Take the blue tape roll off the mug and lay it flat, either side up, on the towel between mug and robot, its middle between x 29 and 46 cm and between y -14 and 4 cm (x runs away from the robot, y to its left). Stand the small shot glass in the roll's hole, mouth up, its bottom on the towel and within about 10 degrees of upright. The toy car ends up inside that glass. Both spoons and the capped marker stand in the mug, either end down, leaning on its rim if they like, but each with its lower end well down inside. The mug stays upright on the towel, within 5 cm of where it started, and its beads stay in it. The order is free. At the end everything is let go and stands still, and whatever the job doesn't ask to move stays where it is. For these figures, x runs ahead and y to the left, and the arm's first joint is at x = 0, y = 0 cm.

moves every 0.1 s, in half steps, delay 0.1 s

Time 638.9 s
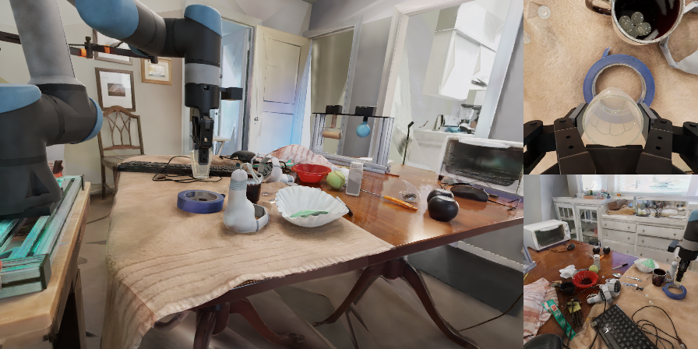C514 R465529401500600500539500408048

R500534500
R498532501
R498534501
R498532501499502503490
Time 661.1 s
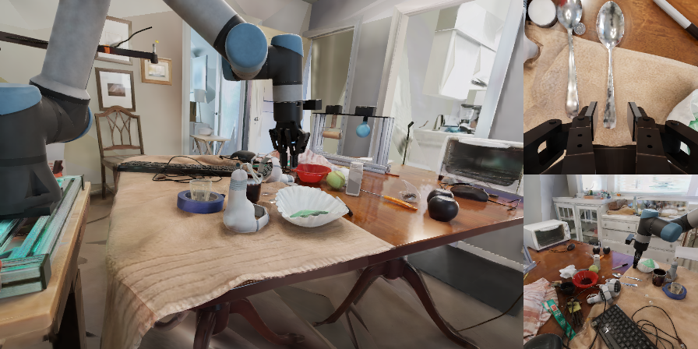C514 R519532426512599507562498421029

R494536502497500497500
R494536502
R494538500496500500500
R494538502496500500500
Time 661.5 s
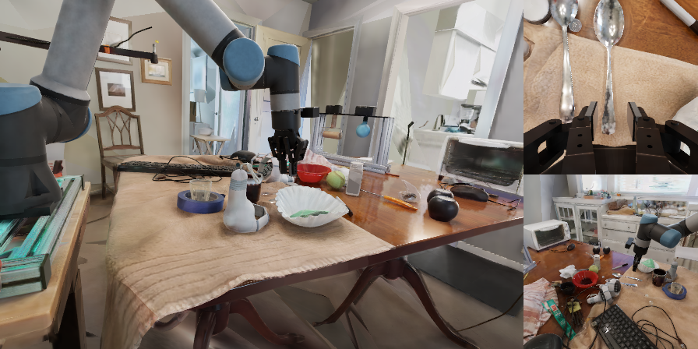C514 R519538426514599505561496421029

R494528502
R493526503
R494530502500500500500
R494536502497500499500
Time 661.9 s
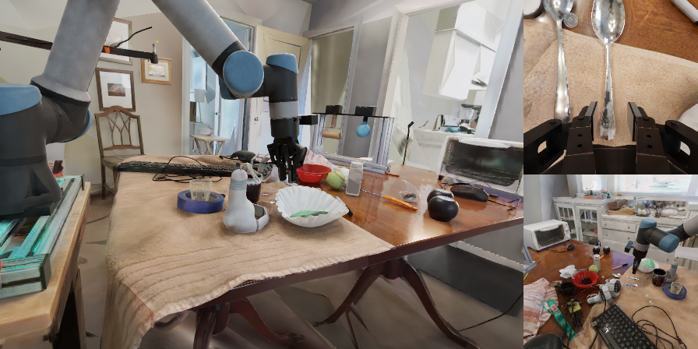C514 R519543426515599504561494421029

R494538502
R492536501
R492536501500500500500
R494534502
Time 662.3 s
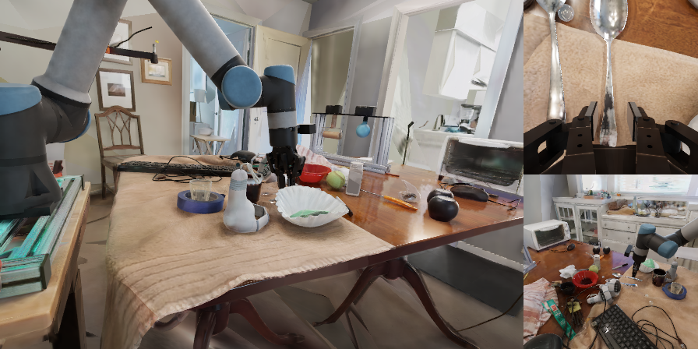C514 R519549426516599502561492421029

R494536502
R494526502
R492518501
R494510502
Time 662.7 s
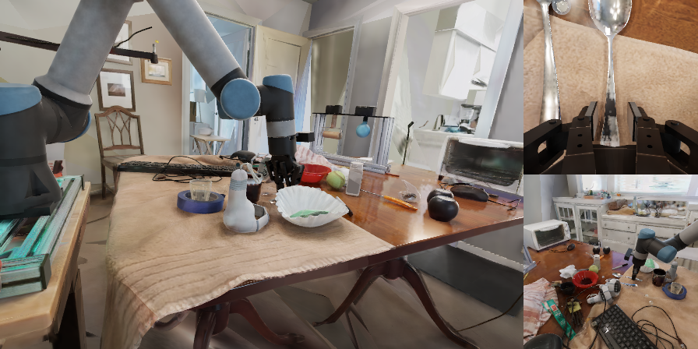C514 R519553426516599503561492421029

R494508502
R494504502
R496502502498500501471
R496502502498500501471
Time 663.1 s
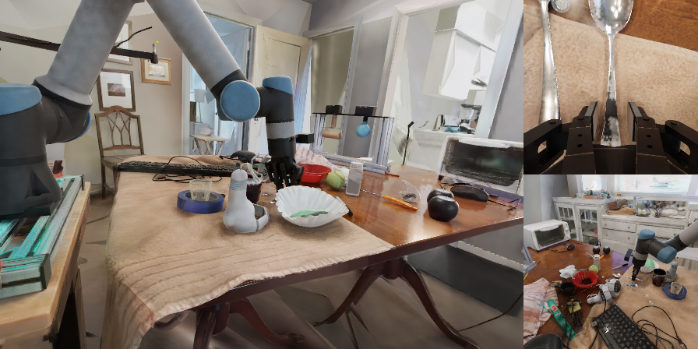C514 R519554426516599502561492421028

R496502502500500500473
R498500501500500500487
R498500501500500500487
R500500500500500500487
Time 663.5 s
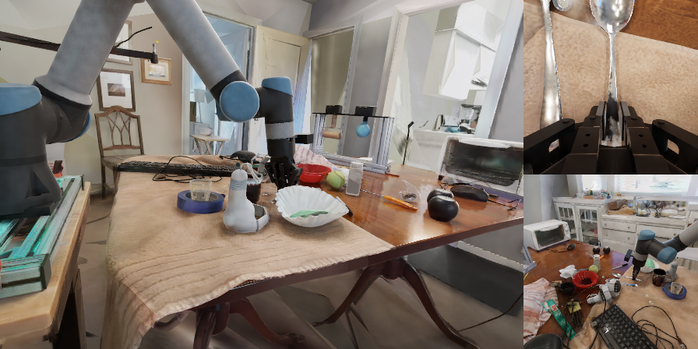C514 R518555426516599502561492421013

hold
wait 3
R499494498
R499488498
R500476500
